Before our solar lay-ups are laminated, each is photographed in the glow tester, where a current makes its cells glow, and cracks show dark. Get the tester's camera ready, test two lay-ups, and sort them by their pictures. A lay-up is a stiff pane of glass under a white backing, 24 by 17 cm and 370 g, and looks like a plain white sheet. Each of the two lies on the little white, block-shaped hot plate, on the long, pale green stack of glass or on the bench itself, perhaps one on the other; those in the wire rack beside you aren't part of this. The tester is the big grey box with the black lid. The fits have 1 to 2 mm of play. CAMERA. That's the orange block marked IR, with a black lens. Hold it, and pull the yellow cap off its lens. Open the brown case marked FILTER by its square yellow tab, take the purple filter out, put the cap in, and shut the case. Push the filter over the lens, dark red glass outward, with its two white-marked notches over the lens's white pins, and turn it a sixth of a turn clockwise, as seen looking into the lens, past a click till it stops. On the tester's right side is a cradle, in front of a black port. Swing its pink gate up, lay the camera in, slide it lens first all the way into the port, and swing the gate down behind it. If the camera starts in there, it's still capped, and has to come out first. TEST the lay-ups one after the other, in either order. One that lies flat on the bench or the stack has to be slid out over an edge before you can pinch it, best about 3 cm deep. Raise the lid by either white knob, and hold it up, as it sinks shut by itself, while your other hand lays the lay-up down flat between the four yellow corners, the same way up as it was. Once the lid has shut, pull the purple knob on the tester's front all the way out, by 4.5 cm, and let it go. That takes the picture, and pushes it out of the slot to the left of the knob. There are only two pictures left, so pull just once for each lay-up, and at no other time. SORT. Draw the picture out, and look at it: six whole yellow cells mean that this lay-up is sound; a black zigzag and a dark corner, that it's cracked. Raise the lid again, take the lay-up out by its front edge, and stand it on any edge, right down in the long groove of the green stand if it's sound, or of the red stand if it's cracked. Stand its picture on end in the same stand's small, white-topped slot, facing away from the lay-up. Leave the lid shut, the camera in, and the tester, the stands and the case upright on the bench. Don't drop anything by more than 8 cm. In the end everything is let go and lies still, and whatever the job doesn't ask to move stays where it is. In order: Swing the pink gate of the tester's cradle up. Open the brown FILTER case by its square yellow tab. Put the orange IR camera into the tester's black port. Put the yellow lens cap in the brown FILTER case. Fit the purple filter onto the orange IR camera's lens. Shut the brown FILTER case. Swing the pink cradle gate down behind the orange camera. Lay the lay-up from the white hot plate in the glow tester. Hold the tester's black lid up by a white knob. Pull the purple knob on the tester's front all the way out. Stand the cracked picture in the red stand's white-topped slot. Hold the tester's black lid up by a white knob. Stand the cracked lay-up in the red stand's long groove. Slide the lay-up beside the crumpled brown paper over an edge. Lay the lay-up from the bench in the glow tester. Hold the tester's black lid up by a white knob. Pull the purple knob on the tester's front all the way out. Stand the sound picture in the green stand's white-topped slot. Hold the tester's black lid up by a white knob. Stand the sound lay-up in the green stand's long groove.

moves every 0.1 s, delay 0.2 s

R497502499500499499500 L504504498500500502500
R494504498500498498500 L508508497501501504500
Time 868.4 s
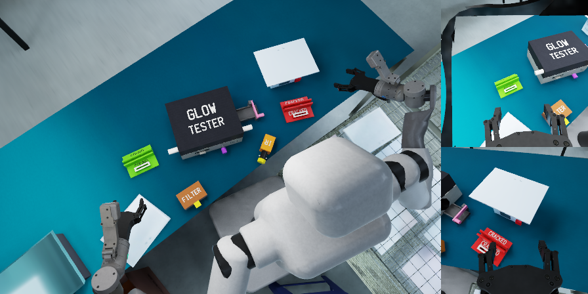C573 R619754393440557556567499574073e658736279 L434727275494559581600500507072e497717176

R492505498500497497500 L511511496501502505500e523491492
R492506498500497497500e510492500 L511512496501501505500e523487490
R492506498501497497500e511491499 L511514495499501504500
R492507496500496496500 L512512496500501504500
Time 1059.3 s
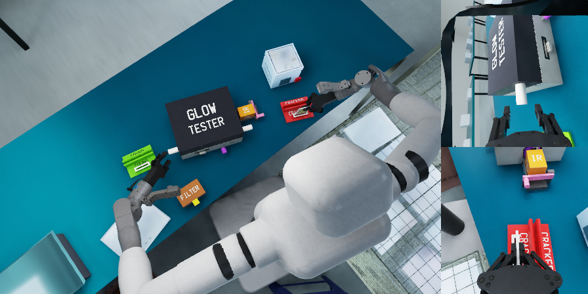C573 R592796377425564482476500597004e664709328 L452784323542538583515587453043e453713208

R500500500500500500497
hold
hold
hold
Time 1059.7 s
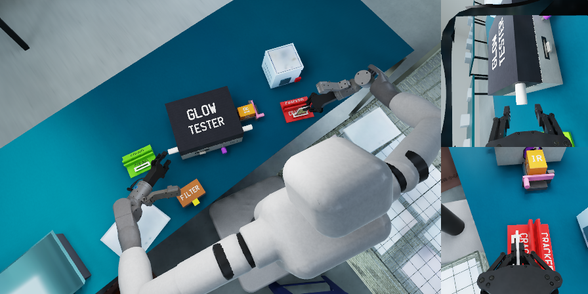C573 R592796377425564482476500597004e663709328 L452784323542538583515587453043e453713208

hold
R500500499
R499499498
R499500498
R500501497
R500501498
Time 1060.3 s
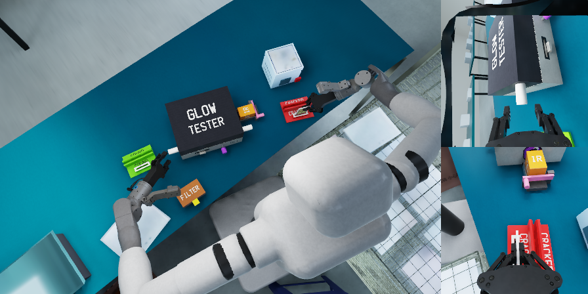C573 R592796377425564482476499597004e664709328 L452784323542538583515587453043e453713208

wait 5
R501501499
hold
R501502499
R500503499
R500503500
R499503499
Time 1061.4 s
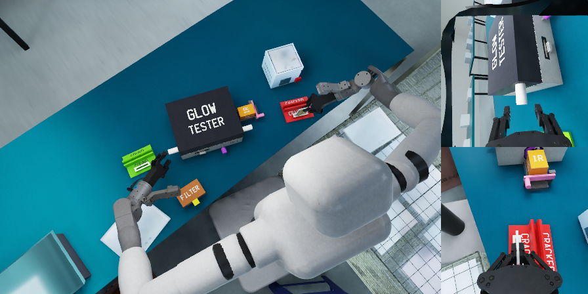C573 R592796377425564482476499597004e664709327 L452784323542538583515587453043e453713208

R499505499
R499506499
R499506499
R499506500
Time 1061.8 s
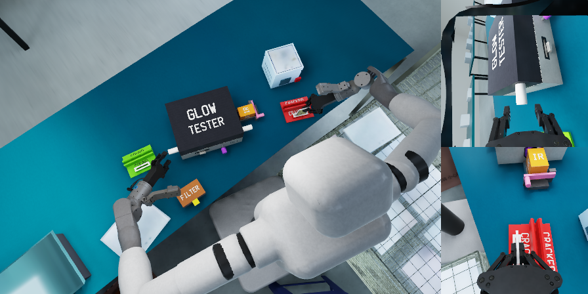C573 R592797377425564482476499597004e663710328 L452784323542538583515587453043e453713208

R499507500
R499506499
R499503499
hold
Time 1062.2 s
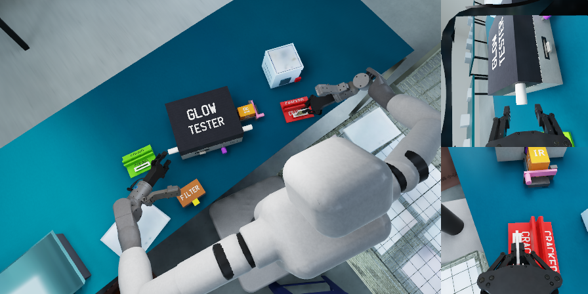C573 R592800377425564482476499597004e662711328 L452784323542538583515587453043e453713208

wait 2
R499501500500500500519
R499501500500500500519
R499500500500500500515
hold
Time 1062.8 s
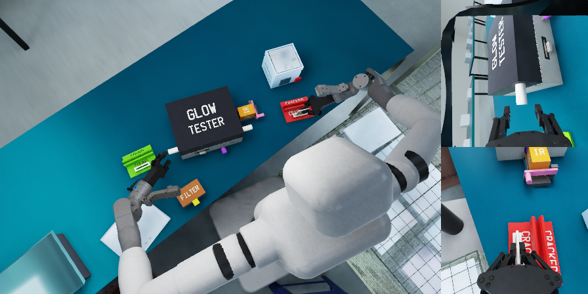C573 R592800376425564482476499597013e662711328 L452784323542538583515587453043e453713208

hold
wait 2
R511488502
R520478503501500500500
R508468491509501501500
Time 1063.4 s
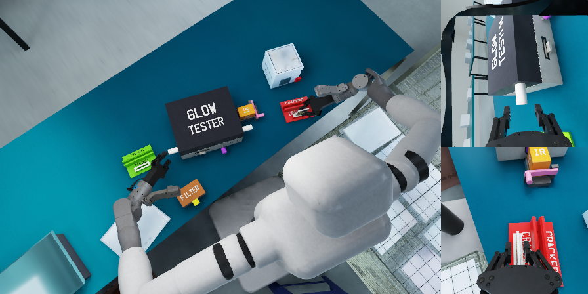C573 R592800376425564482476499597021e662711328 L452784323542538583515587453043e453713208

R487463475516501503500
R478460461517500503500
R477460459516500503500
R477460459516500502500
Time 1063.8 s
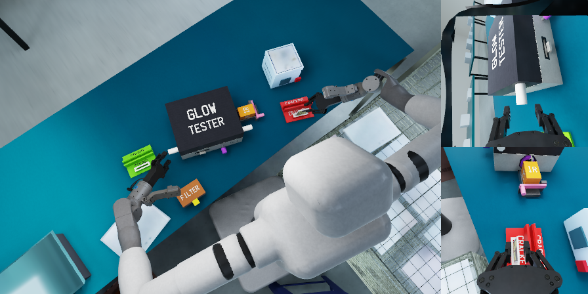C573 R592786374423563495479482596021e673695322 L452784323542538583515587453043e453713208

R476461460516500502500
R473466460517500502505
R471472461517500502505
R471482465514499502500
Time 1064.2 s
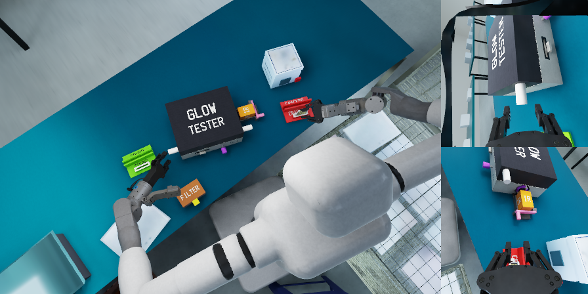C573 R582769361421559514482456588022e678674317 L452784323542538583515587453043e453713208

R471491470512499502500
R474495476510500502500
R472500476509500501500
R471506478510500501500
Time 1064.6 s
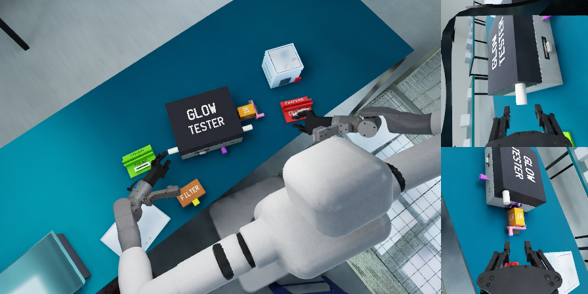C573 R570762350419553527483436575025e678670316 L452784323542538583515587453043e453713208

R467507476510499502500
R480505484504500501500
R480506485504500501500
R475509484509500500500
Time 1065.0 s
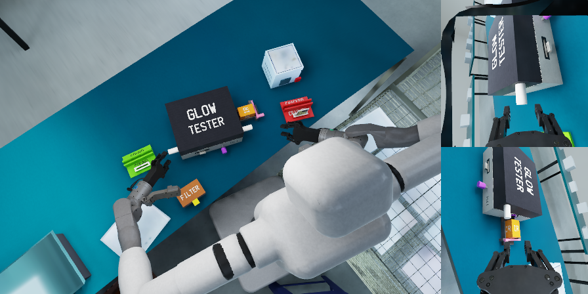C573 R560764343419548534484426565025e677684318 L452784323542538583515587453043e453713208

R468511478510500501500
R479508485505500501500e494540489
R478510487505500501505e491540486
R474513489509500501505
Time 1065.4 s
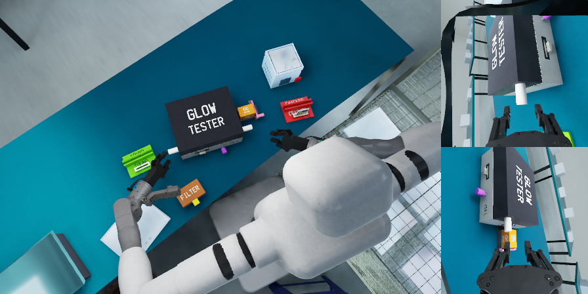C573 R551766338419543540484418554025e675698317 L452784323542538583515587453043e453713208

R467515485510500502500
R467516490511500503500
R466516493510500503500
R467517497511500503500
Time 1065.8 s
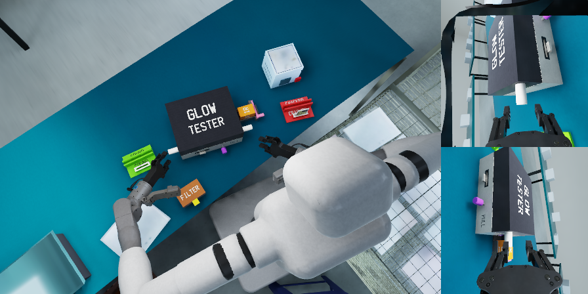C573 R539770333418534546485410541029e668717312 L452784323542538583515587453043e453713208

R466516500511500504500
R467518503511500504500
R469516504510500504500
R479512502506500502500e478518490
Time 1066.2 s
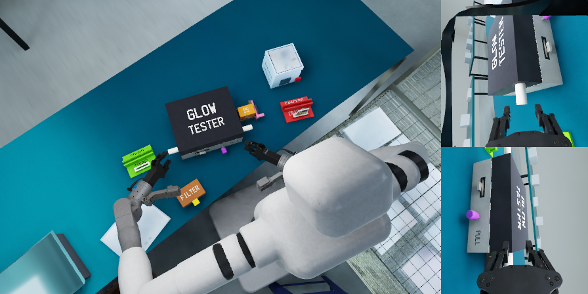C573 R526777333417522551490404526029e656732309 L452784323542538583515587453043e453713208

R482510502505500502500e481515491
R484511502505500502500
R484510502505500502500
R486507502505500501500
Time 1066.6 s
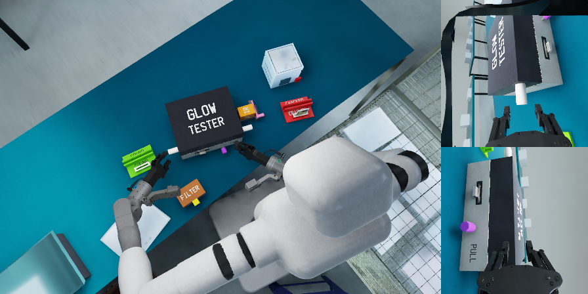C573 R517781334416513553494401515029e647740306 L452784323542538583515587453043e453713208

R488506501504500501500
R491505501
R493504500502500501500
R494502500
